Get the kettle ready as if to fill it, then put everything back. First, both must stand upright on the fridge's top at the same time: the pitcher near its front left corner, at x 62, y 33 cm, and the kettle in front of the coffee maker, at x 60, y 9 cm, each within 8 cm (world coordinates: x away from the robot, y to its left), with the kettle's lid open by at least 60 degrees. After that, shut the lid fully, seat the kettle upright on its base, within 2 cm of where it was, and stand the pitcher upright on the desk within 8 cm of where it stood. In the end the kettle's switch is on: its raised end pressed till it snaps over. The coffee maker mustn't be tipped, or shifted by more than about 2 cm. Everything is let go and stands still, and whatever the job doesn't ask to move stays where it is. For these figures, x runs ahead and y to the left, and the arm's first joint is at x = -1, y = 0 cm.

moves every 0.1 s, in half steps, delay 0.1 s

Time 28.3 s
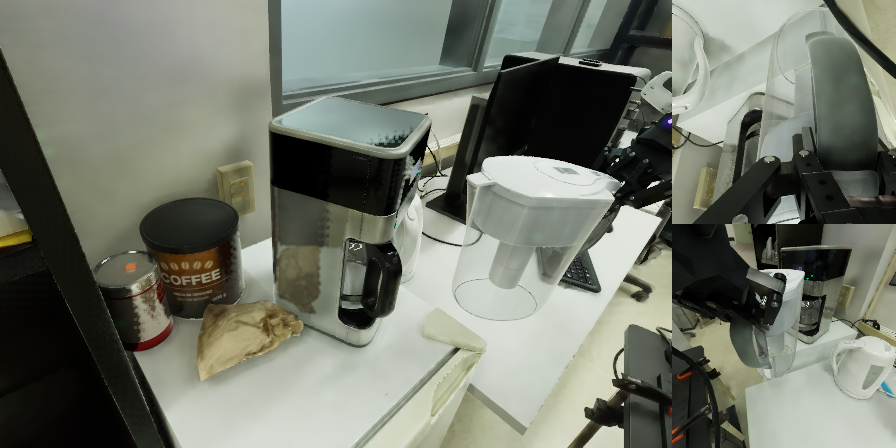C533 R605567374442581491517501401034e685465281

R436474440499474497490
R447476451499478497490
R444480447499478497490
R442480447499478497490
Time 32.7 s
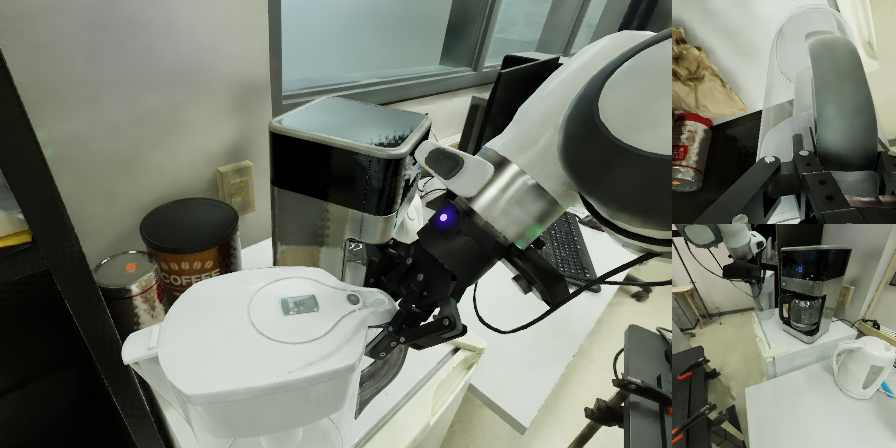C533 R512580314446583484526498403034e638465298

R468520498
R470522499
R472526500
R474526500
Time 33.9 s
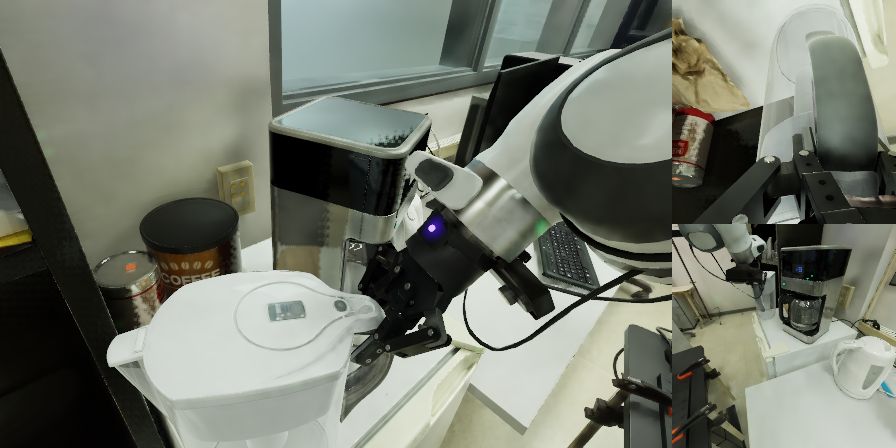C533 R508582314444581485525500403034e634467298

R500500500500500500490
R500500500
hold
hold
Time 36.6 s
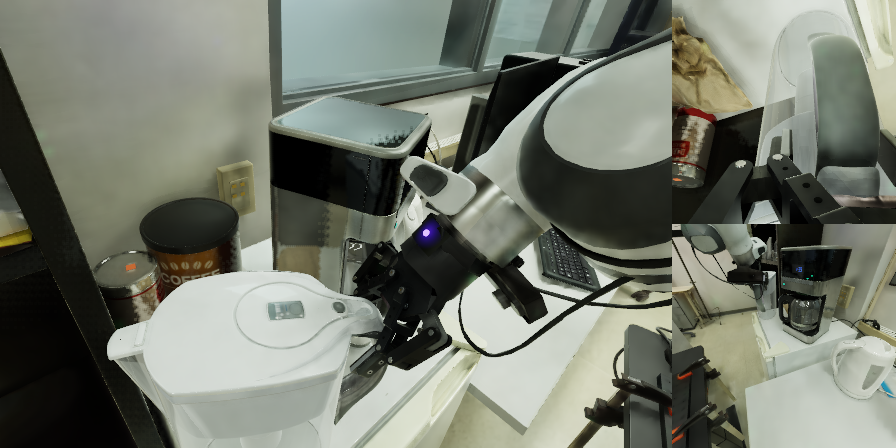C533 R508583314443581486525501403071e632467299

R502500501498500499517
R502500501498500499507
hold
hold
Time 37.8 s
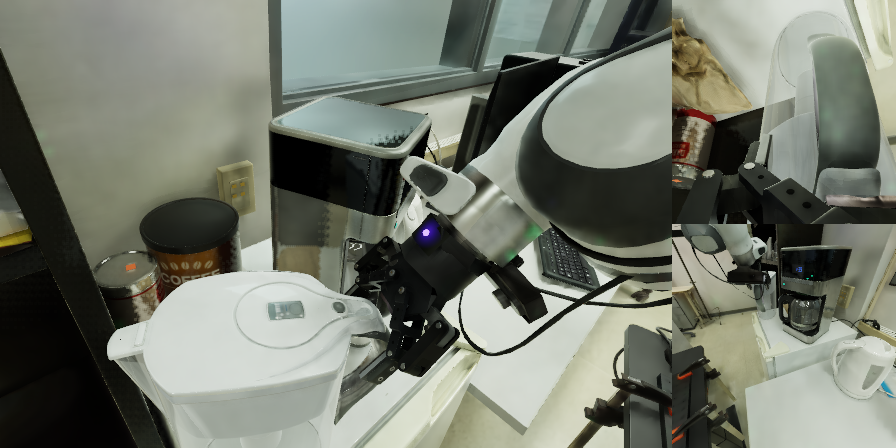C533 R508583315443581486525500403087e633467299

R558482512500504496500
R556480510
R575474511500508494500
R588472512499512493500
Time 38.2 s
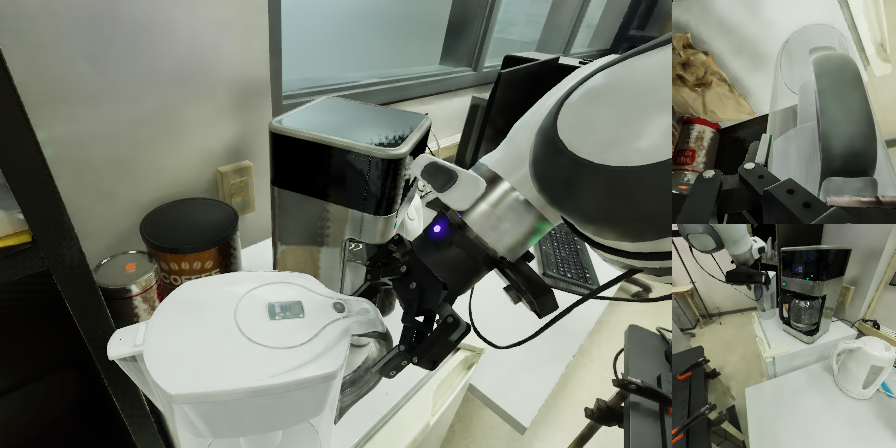C533 R513582317445582487523499403087e637466298

R603474513496518490500
R587476509497514492500
R590478512496520490500
R595480514494526487500
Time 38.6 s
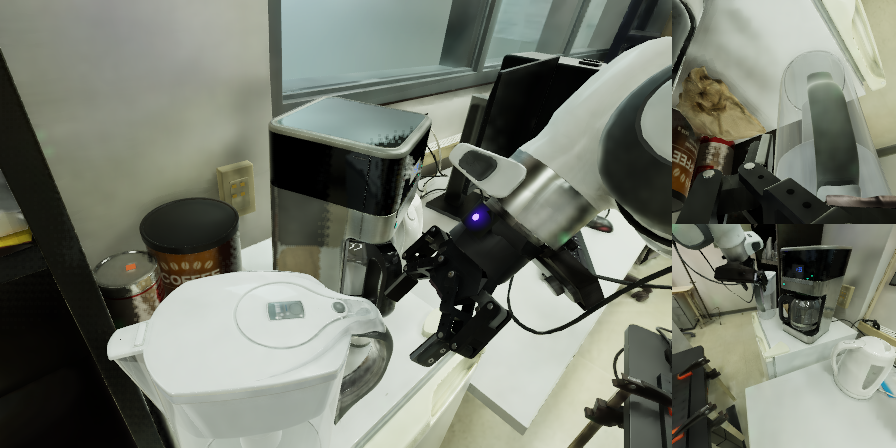C533 R524580319448585489514496401087e646463296

R588484516496526488500
R590484529496532488500
R586482543499538487500
R569484538500532489500
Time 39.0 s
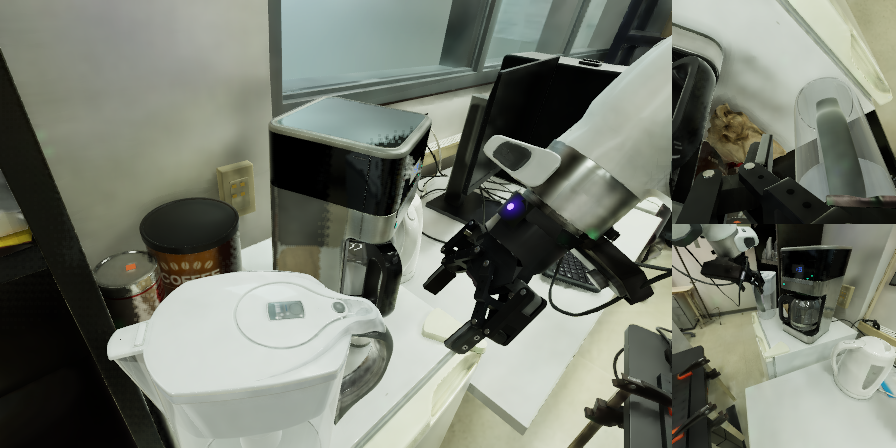C533 R536580324453588495498493400087e655462293

R560484550502532490500
R551484557504532491500
R543484560506530490500
R533486556506526490500
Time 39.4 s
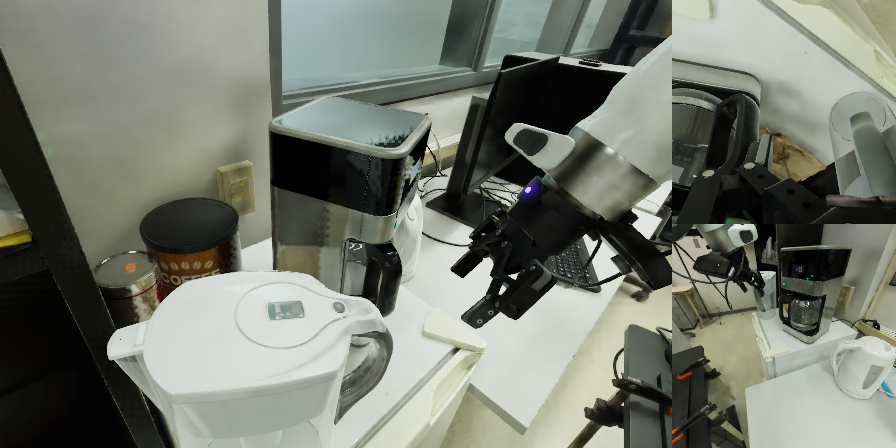C533 R543579333458591503481494402087e659461291

R525486546506522491500
R517486537505518493500
R510486530504514495500
R506486524505512498500
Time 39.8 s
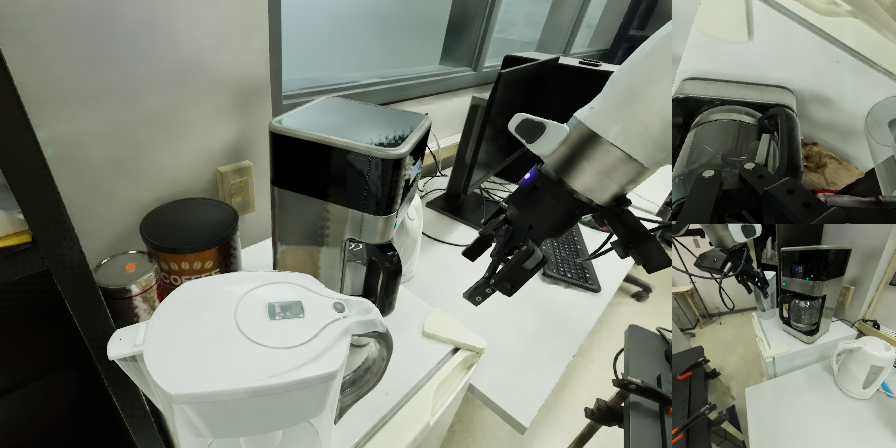C533 R547579340463592508472497404087e660461289

R501484520505510498500
R499484519503508497500
R497484518503508497500
R497482518503508497500
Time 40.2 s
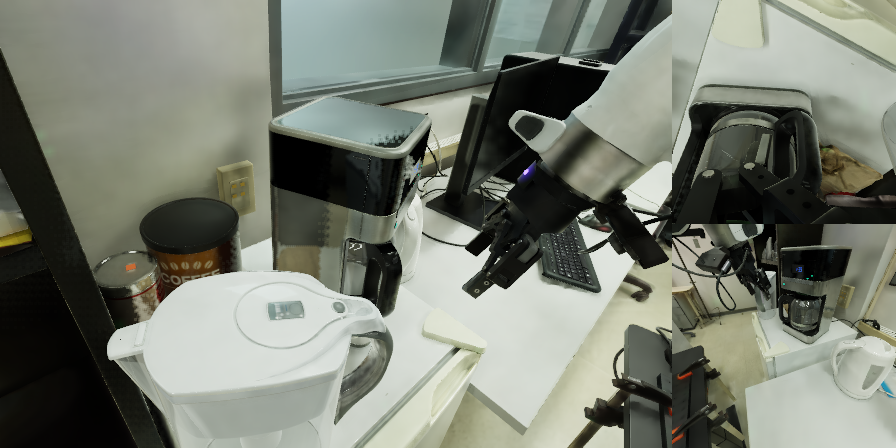C533 R548579343465593511467498406087e660461289

R496484516503506499500
R494484509
R492486503
R491486501
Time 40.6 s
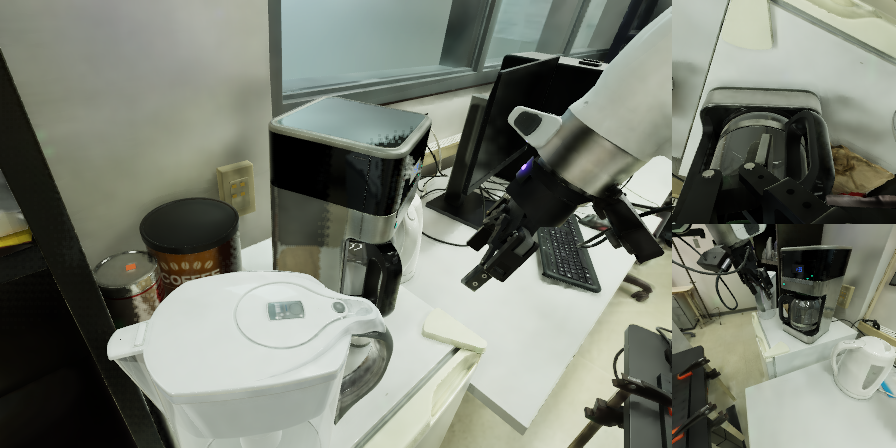C533 R549578345466593512464499407087e659461289

R491486501
R491486501
R494488500
R496492499
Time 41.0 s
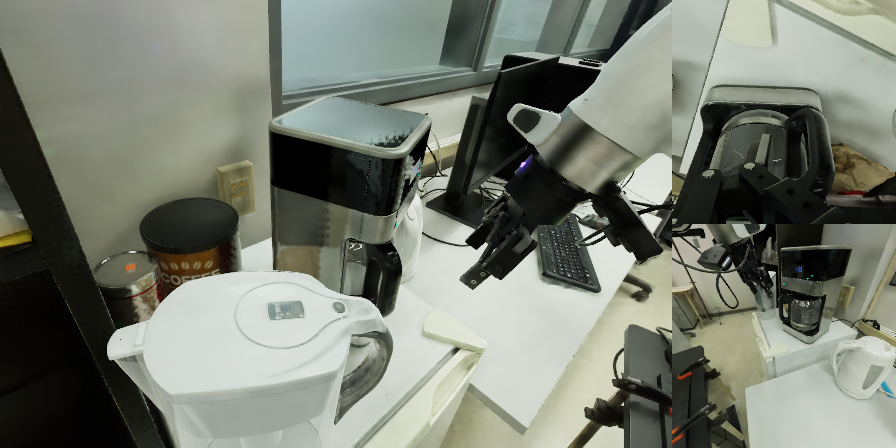C533 R548577345466593513464499407087e659461289

R498494499
hold
hold
hold
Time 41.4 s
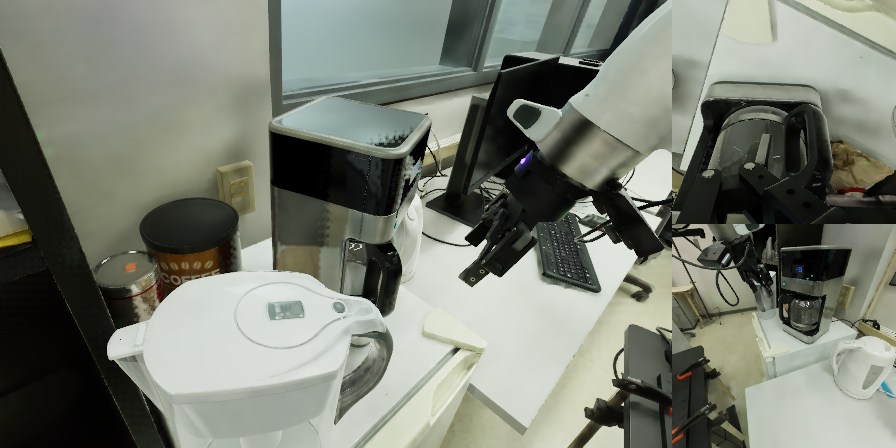C533 R548576345466593513464500407087e660461288

hold
hold
R502526516502502501462
R504552534501504503462
R503550531501504503466
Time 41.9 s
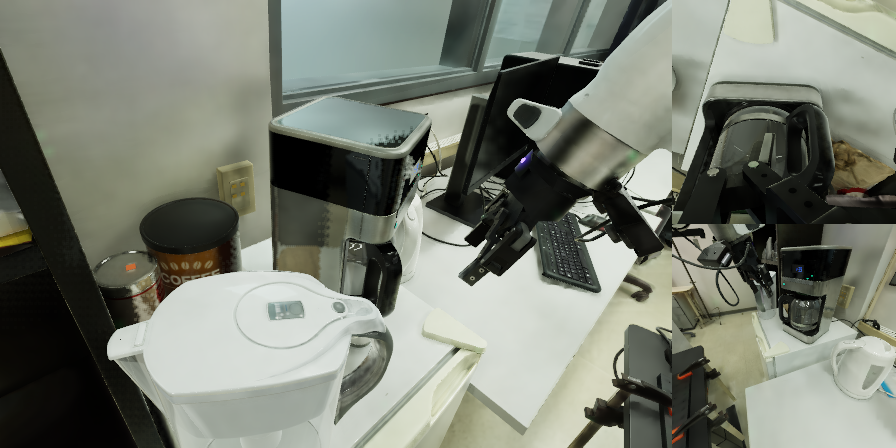C533 R548577347466593514463500407074e658461289

R499568540502504505476
R496578548504502506486
R497590555503502508500
R499576545504502506500
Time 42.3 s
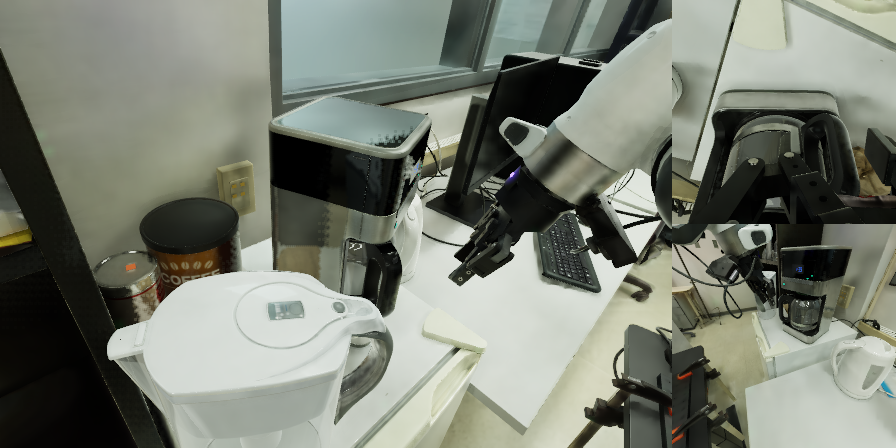C533 R549585352465593515460500408050e653462295

R499580547504502506500
R495582550504502506500
R495588556506500507500
R494572547504500506500
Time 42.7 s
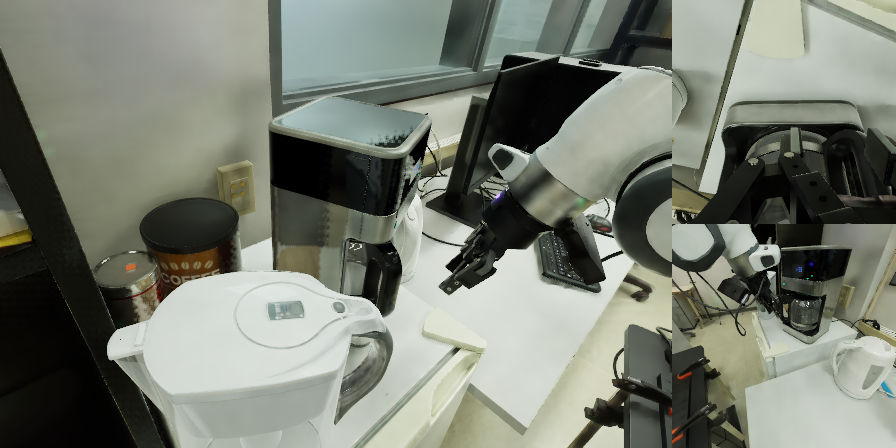C533 R550596358464592516458500409050e645464304

R490578548504500506500
R483582549503500508500
R479590552505502509500
R483576543504500506500
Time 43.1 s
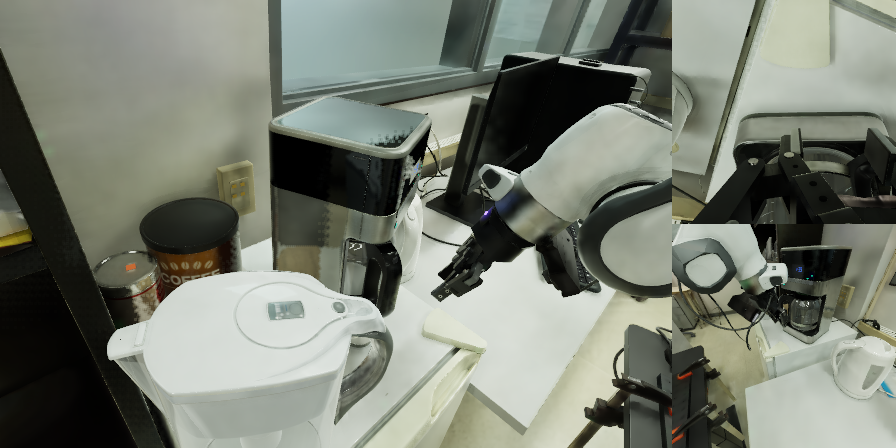C533 R550604363463591517457500410050e639467312

R479582541504500506500
R474586543506500507500
R473592545506500507500
R463592543507498505500
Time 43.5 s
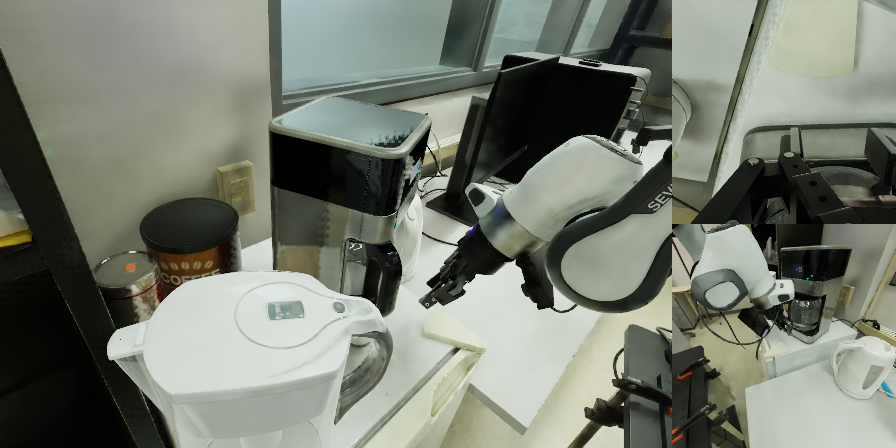C533 R547614368461590518456498410050e632473323

R458584539507498505500
R457570532507498503500
R455552525507498503500
R458536520508496501500
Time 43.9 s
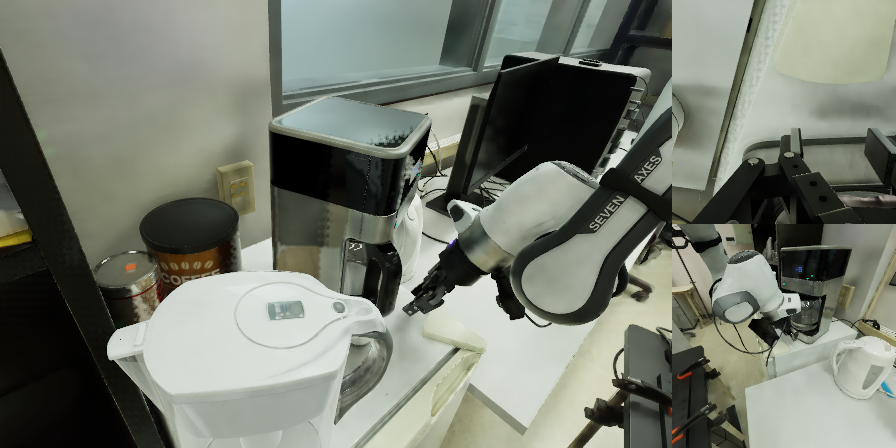C533 R542623372459589518455497411050e625481331

R470524516508498501500
R477518514507498499500
R484518513507498499500
R485518511505500498500
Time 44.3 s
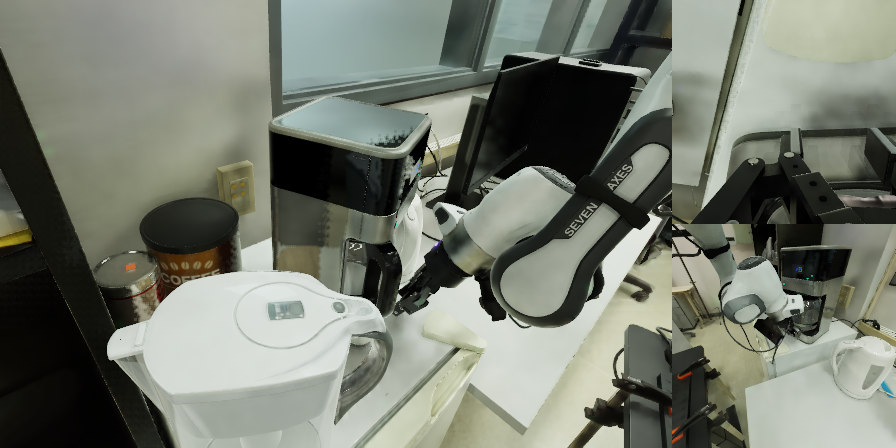C533 R537624374458589519456498410050e621484332

R486520509
R491522507
R486520507
R481520510
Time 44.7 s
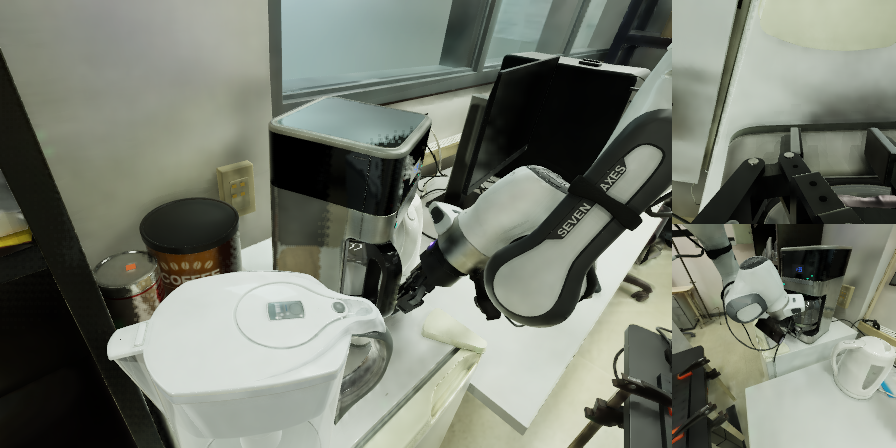C533 R535625374458589519456498410050e620485332

R481518510
R480516512
R480516512
R480514512
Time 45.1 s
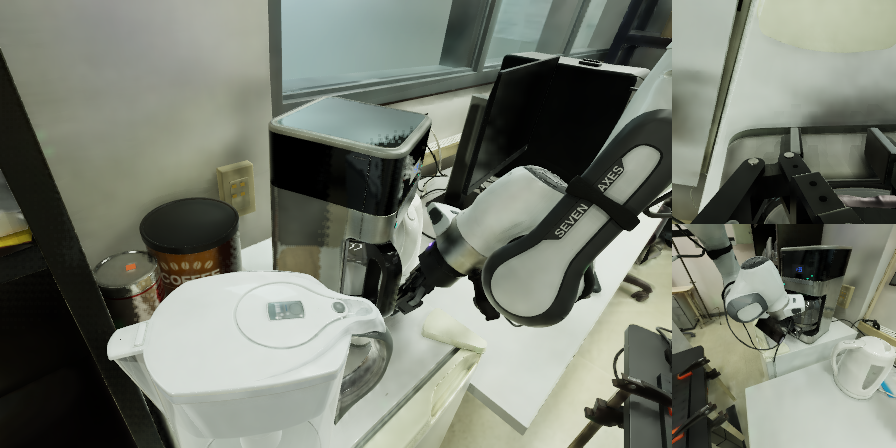C533 R535625374459589518456498410050e620485331

R480514512
R480514512
R480514512
R480514512
R480514512
R476514512
R471516512506500502500
R467516513506500502500
R464516516507500503500
R459516516507500505500
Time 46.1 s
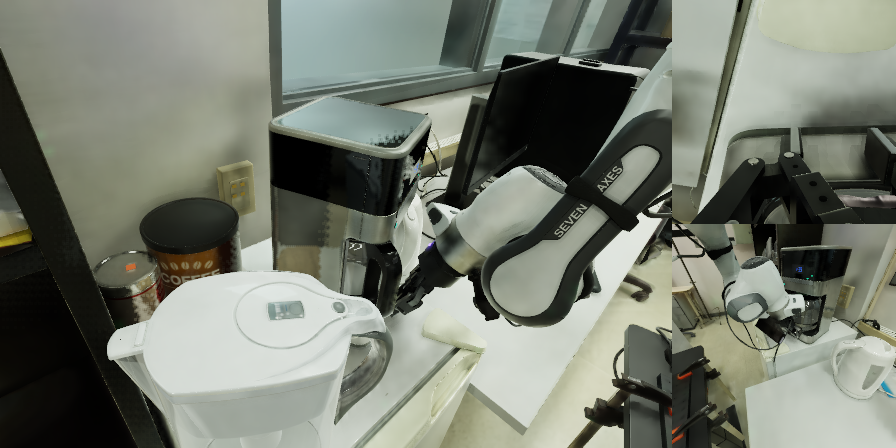C533 R535625374459589518456498410050e620485331

R455516516507500505500
R455516516507500505500
R457514517507500505500
R457514517507500505500
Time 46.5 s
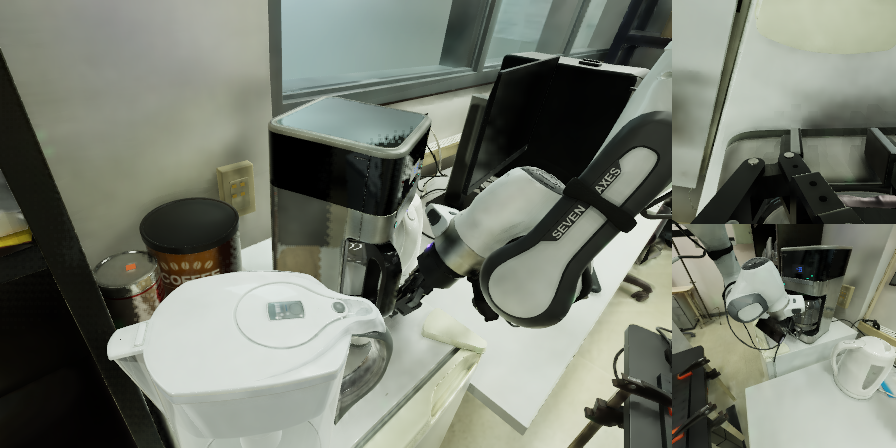C533 R535626374459590518456499410050e619485331

R458512520507500505500
R458512520506500507500
R458512520506500507500
R458512520506500507500
R458512520506500507500
R453512520508500507500
R449514520508500507500
R444514521508500507500
R440514521508500507500
R437514522509500510500
R436512524509502510500
R438512525509502510500
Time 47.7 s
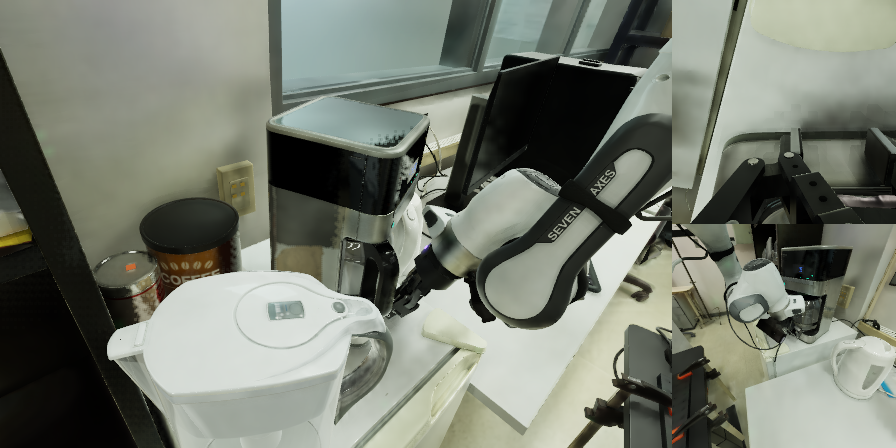C533 R534627373459590518457498410050e618486331

R500500500500500500500
hold
hold
hold
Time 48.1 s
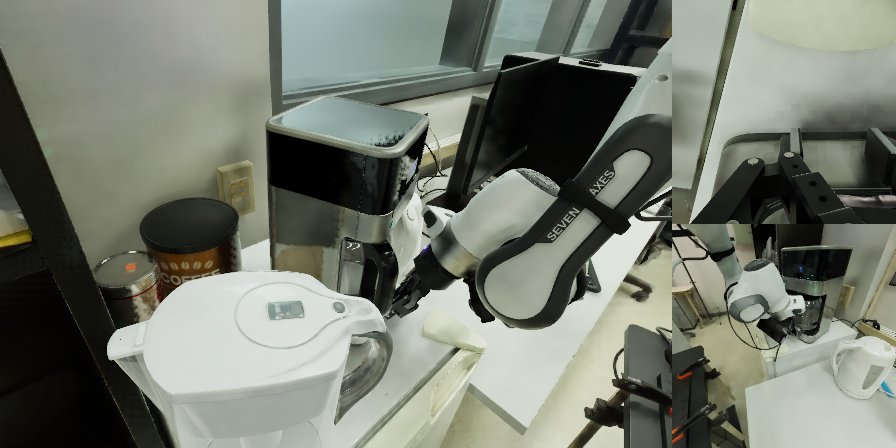C533 R534627373459590518457498410050e618486331

hold
R494500500
R488498502
R481498503502500501500
R477496504504502501500
R470496505
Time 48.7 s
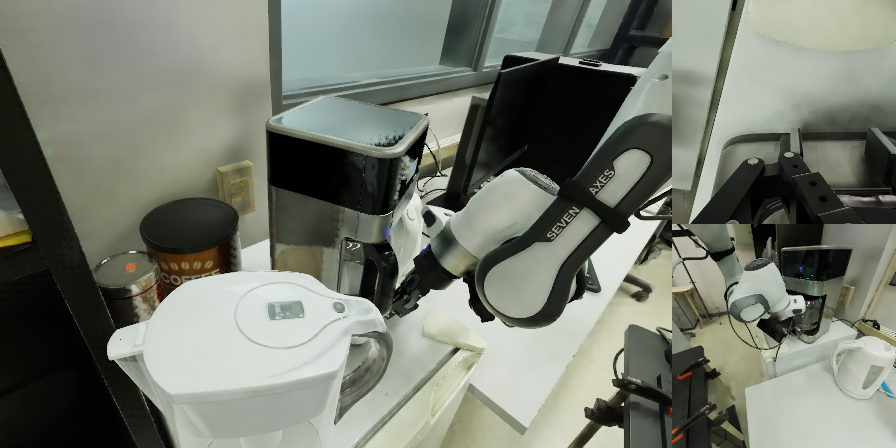C533 R534627373460590517457498410050e618486331

R465494506505502504500
R463494507505502504500
R460494508504502506500
R458494507504502506500
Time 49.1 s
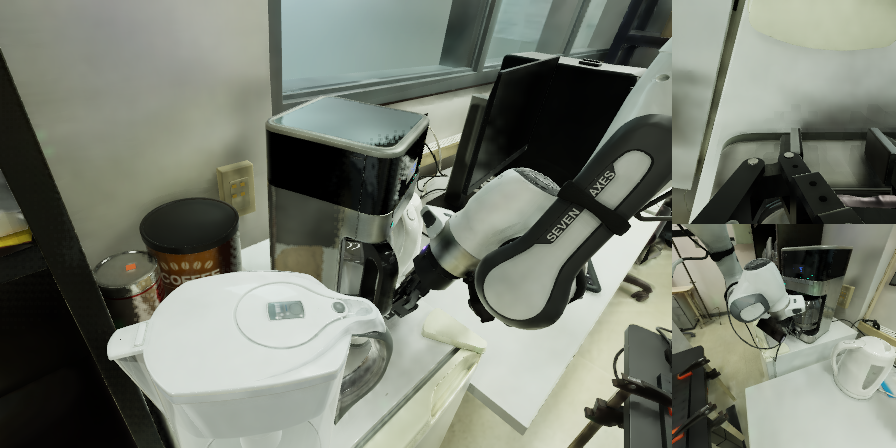C533 R534627373460590518457499410050e618486330

R456494508504502506500
R454494507504504506500
R451494509506504507500
R449492510506504507500
R447492509506504507500
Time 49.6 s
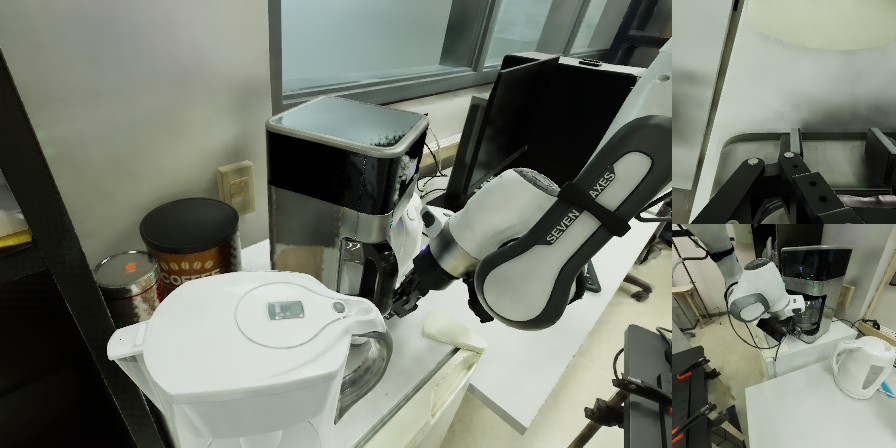C533 R534627373461590518457500410050e617486330

R446492511505502509500
R444492512505502509500
R444492512505502509500
R441492513505502509500
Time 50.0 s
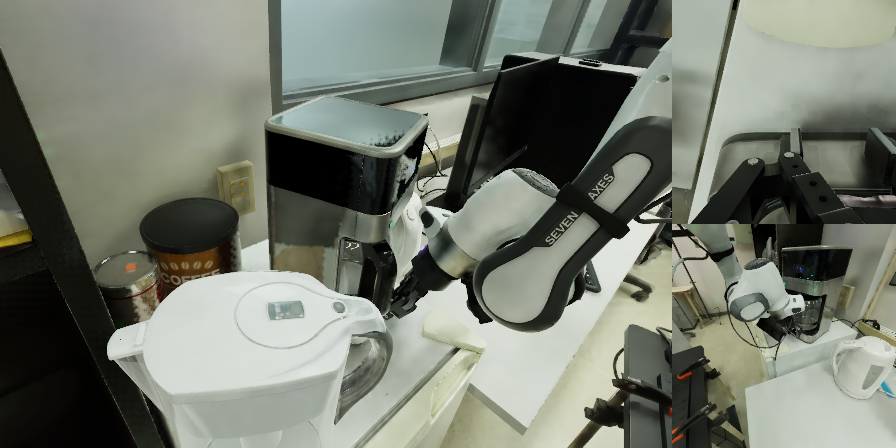C533 R533627373461590518457500410050e617486329

R441492513505502509500
R441492513505502509500
R443492514505502509500
R445492513507502509500
R445492513507502509500
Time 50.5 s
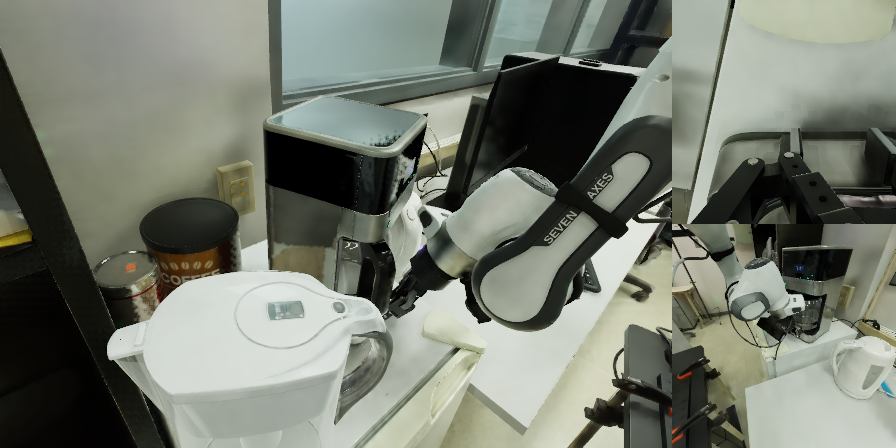C533 R533627373461590518457499410050e617486329

R447492513507502509500
R447492513507502509500
R447492513507502509500
R445492514507502509500
R443492514507502509500
R440492515507502509500
R438492516507502509500
R436492515507502509500
R435492517507502509500
R437492518507502509500
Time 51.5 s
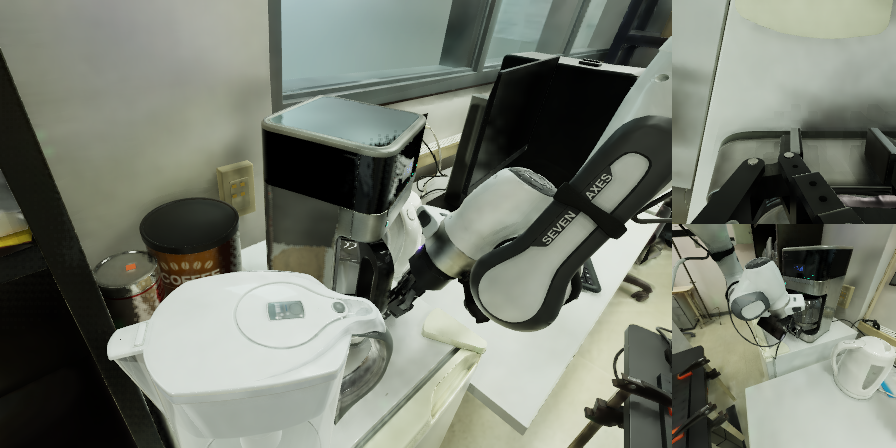C533 R532626373461590519456499410050e616486328

R439494517507502509500
R441494517507500509500
R442494516507500509500
R444496516507500509500
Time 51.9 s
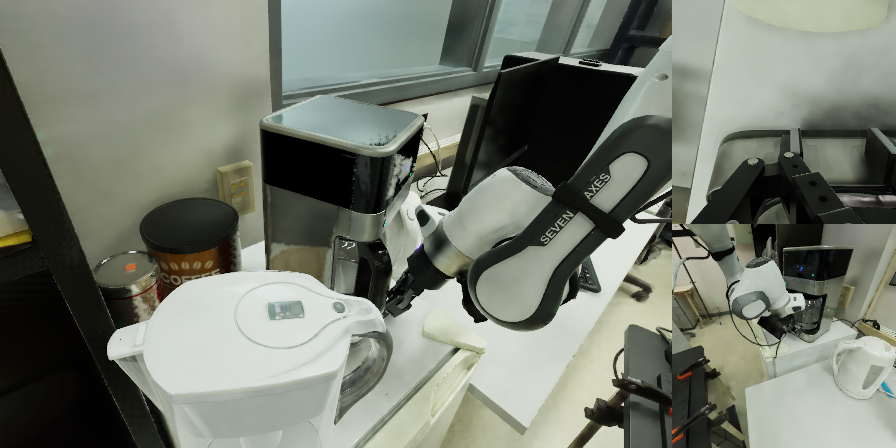C533 R531626373461590519456499410050e616486328

R444496516507500509500
R444496516507500509500
R444496516507500509500
R441496517507500509500
R439496517507500509500
R437496518507500509500
R437496518507500509500
R437496518507500509500
R437496518507500509500
R439496517507500509500
R441496517507500509500
R441498517507500509500
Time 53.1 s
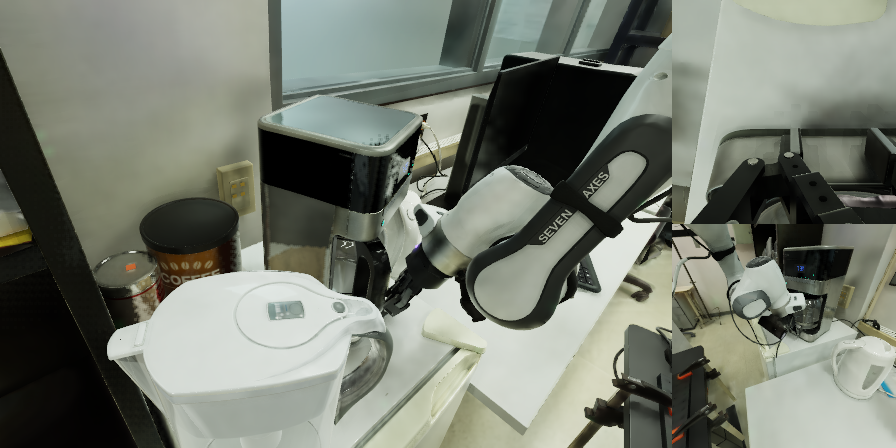C533 R530626373461590519456499410050e616486328

R441498517507500509500
R441498517507500509500
R442498516507500509500
R470490510505500509516
R499482502501500509516
R526470495495500507513
R556460494494498504500
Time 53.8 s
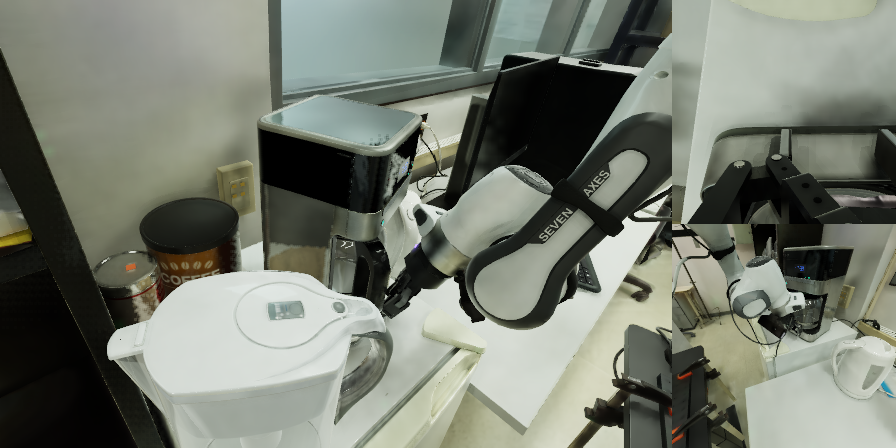C533 R529625372459590517456496410066e618485329

R586452489492498499500
R581466485493496497500
R593450477488494491500
R601432474481492488500
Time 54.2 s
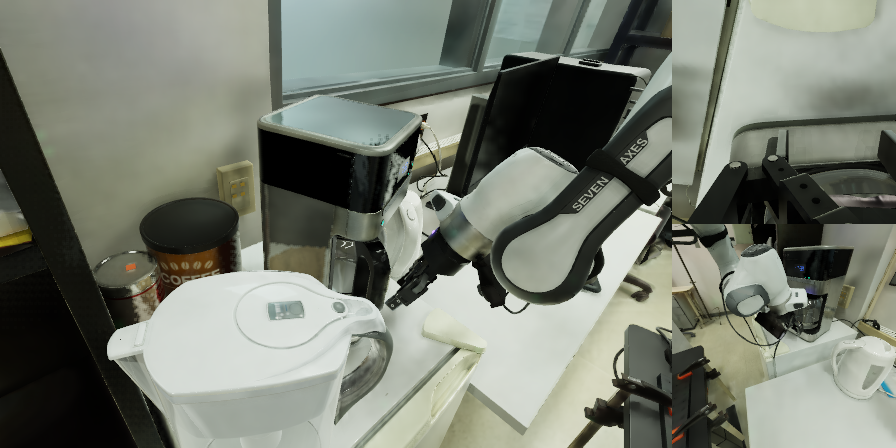C533 R537618372457590512456491411066e630479332

R610412494479502483500
R621398520479512477500
R617402547483524474500
R603410554485534473500
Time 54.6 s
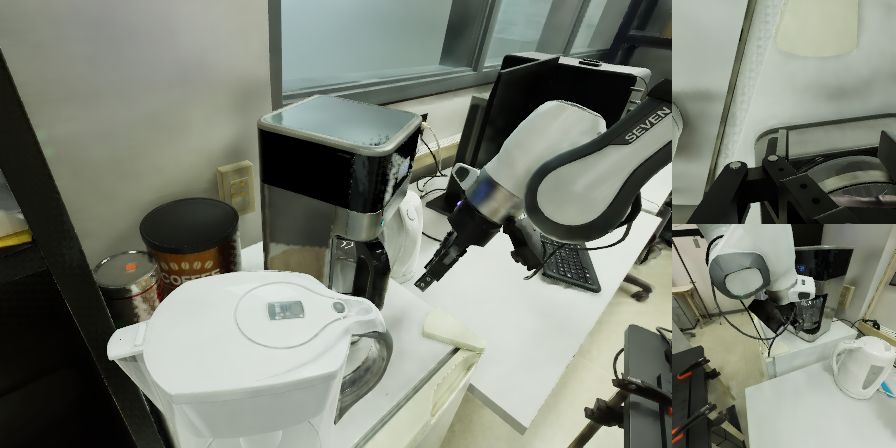C533 R549607375464593502453484413066e642472328

R572426557487540478500
R550438563490542481500
R532460554494534487500
R520472562494534489500
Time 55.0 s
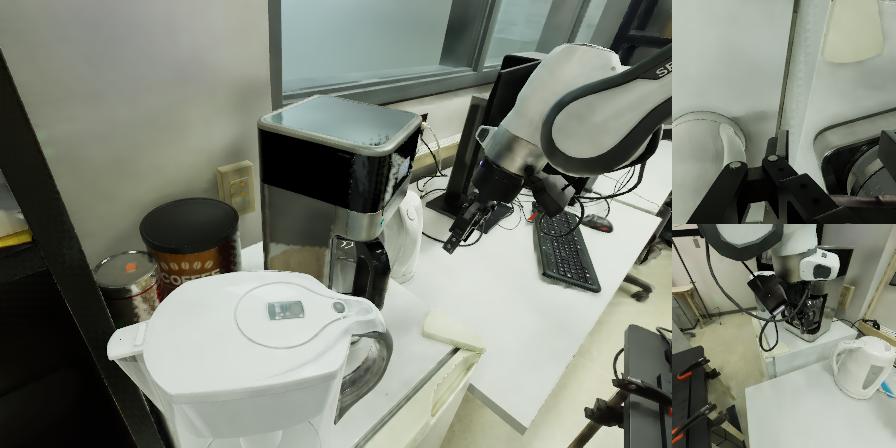C533 R561595385476597502435486425066e648466318

R512478567494536489500
R505484558495530491500
R494490564497532492500
R487500564496532494500
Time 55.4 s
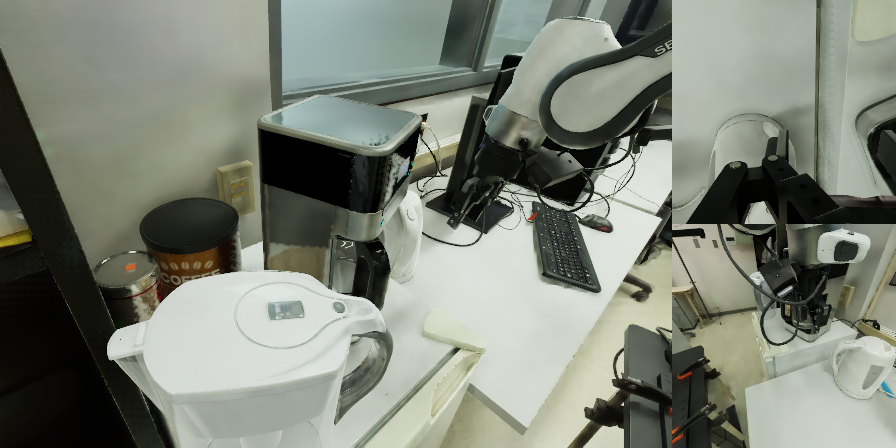C533 R566589395483598505422490438066e648466318

R483506564496530494500
R479514558495526496500
R474520550495522496500
R473522541494518498500
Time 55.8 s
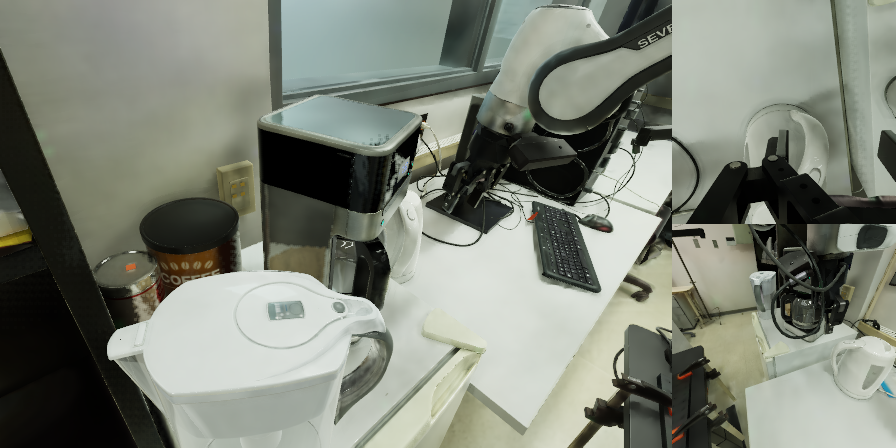C533 R566587405488599508412493452066e647468323

R472524532494514498500
R474522526496510499500
R478522523496508499500
R479522520496508499500
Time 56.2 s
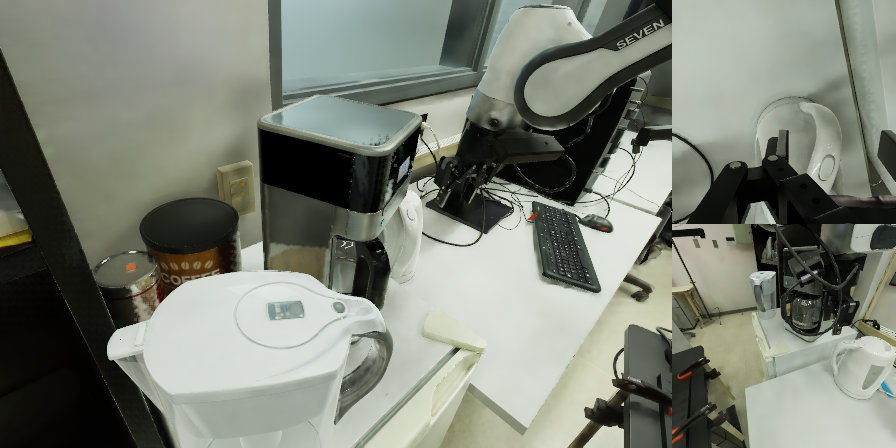C533 R565588409490599508409494458066e646470327

R480520518496508499500
R480520518496508499500
R482520512
R483520506
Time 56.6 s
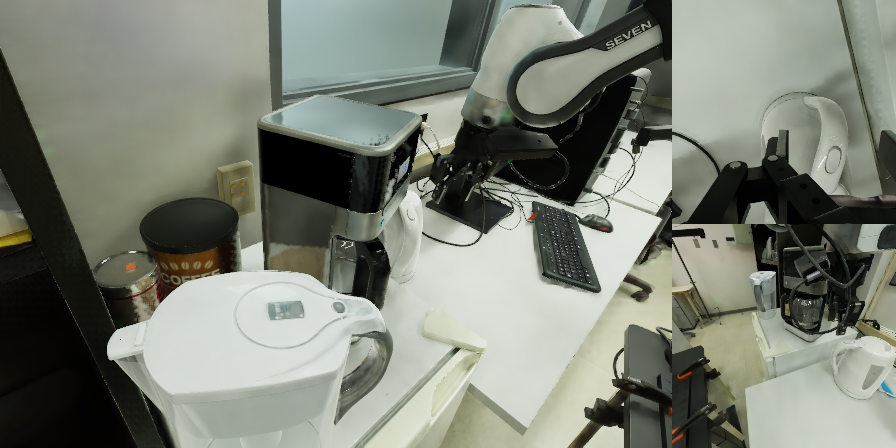C533 R564588412491599508407495462066e645472329

R484522502
R485522500
R487520499
R487520499
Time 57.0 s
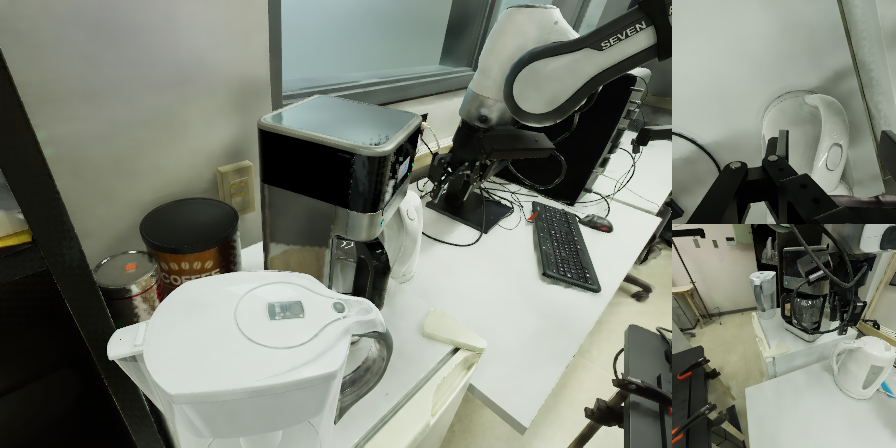C533 R563588413491599508407495463066e644472330

R488518497
R492512499
R496506500
hold
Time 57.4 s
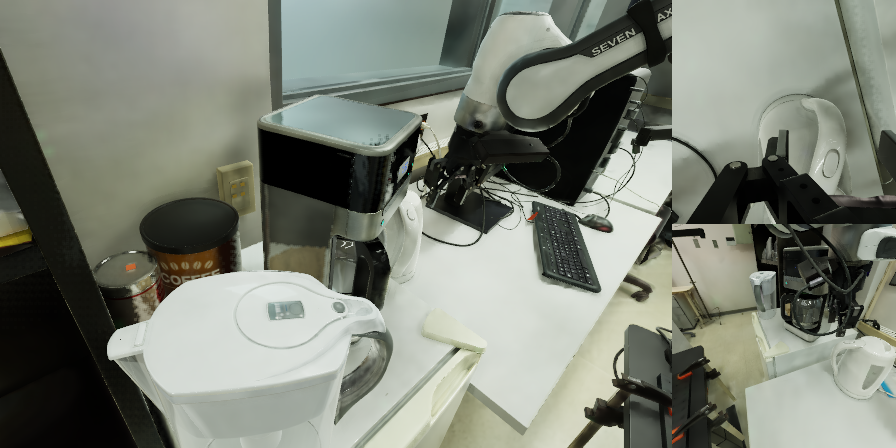C533 R562591412492599507407495463066e643473331

hold
hold
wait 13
R490506515501506498500
R477516530501512496500
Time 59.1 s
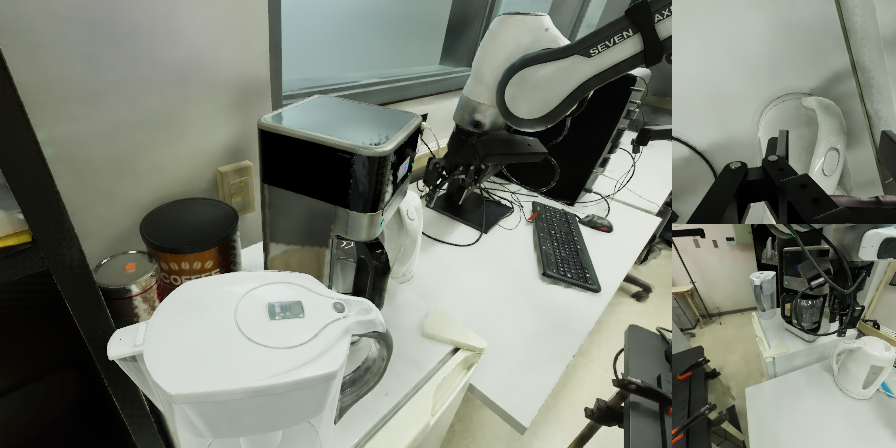C533 R562591413491599507407494463066e643474332

R465526551502518494500
R455536564503522493500
R454542568501520492500
R462538556500516494500
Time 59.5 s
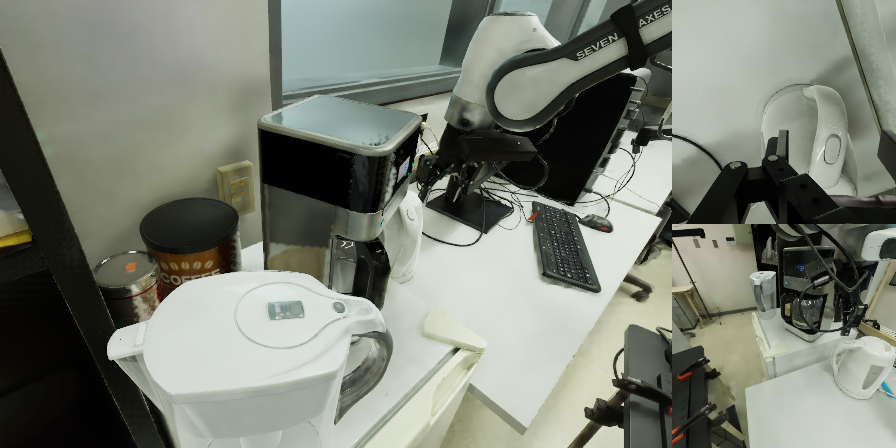C533 R558591417493599509404496471066e640476334

R468536552500514494500
R472532549500512494500
R475528546500512494500
R477526540500510494500
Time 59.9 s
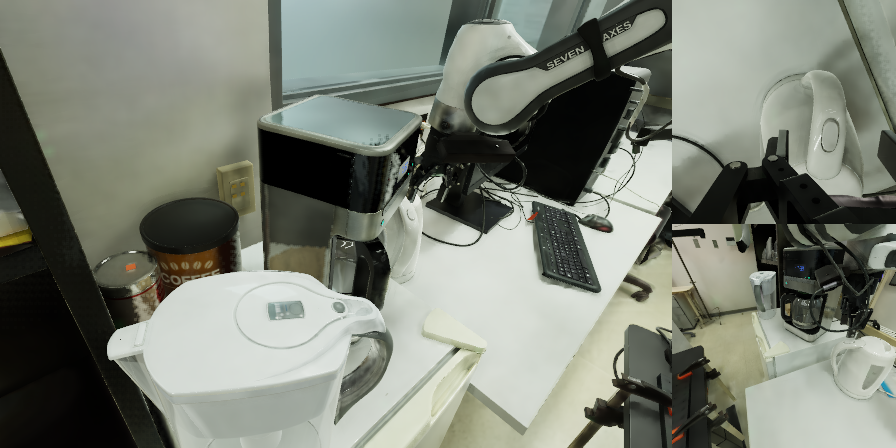C533 R554594422495599509403497477066e636481339

R481526538502510494500
R484526535502508494500
R485524533500508494500
R485524533500508494500
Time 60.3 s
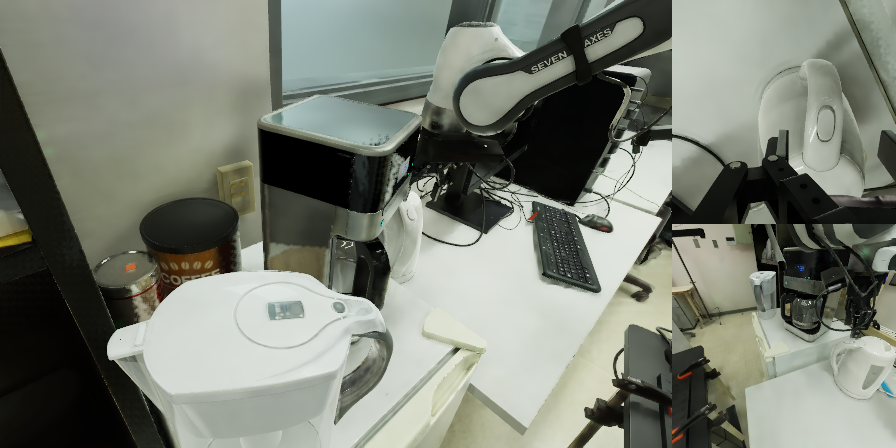C533 R552596426496599509402498482066e633484342

R486524531500506494500
R490522526502504494500
R494520521502504494500
R497518518502504494500
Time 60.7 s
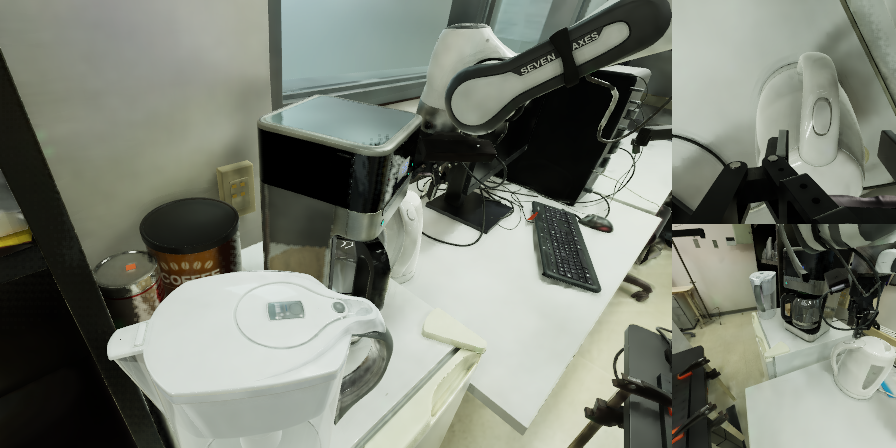C533 R550597427496599509401498483066e632486343

R498516516502502494500
R499516514
R497516512
R498512510
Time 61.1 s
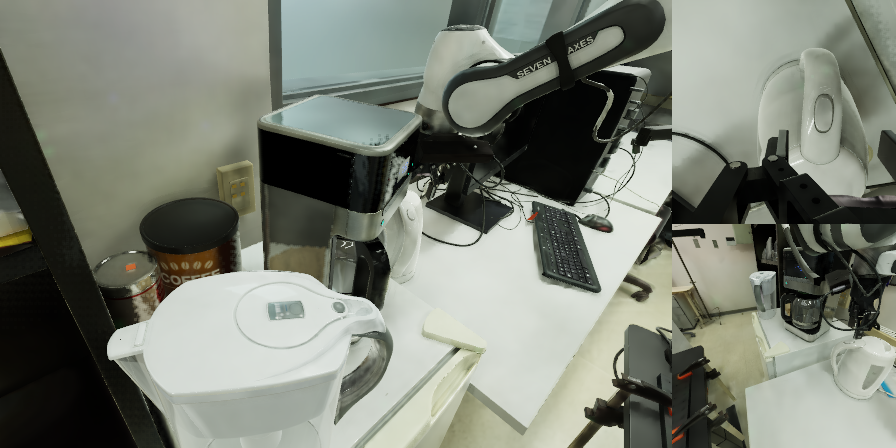C533 R550598429498599510401500484066e631487344

R500508506
hold
hold
R501496498
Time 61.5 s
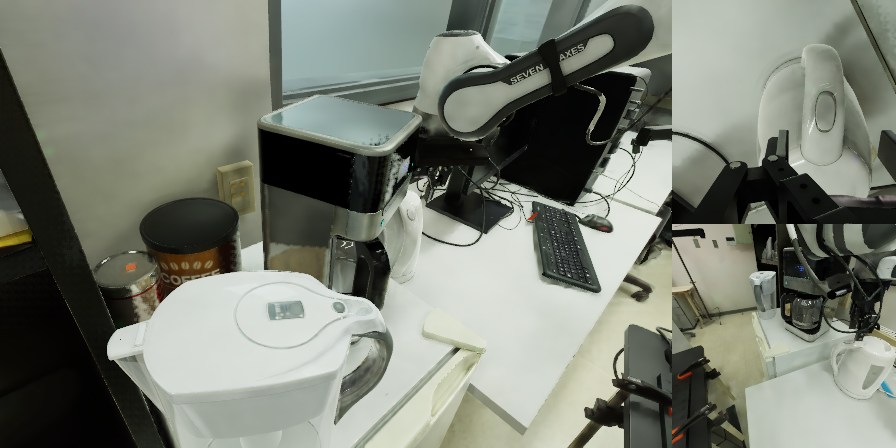C533 R550599430499599510401501484066e630489345

R501496496
R501496496
R501498496
R503498497
R503498497
R503498497
R503498497
R503498497
R503498497
R503498497
R503498497
R503498497
R503498497
R503498497
R503500497
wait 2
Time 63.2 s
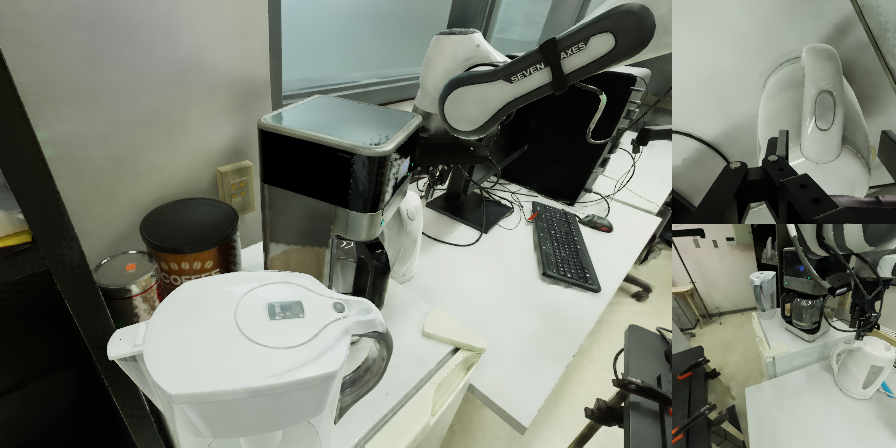C533 R550599430499599511401501484066e630489345

hold
hold
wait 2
R498524499
R499548497
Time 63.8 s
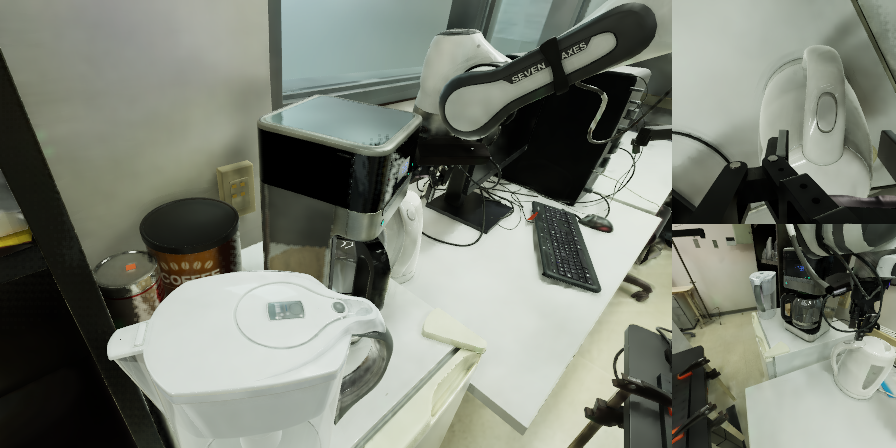C533 R550599429500599510401501484066e630489345

R498568499499502502500
R491578505
R487576512
R482562512
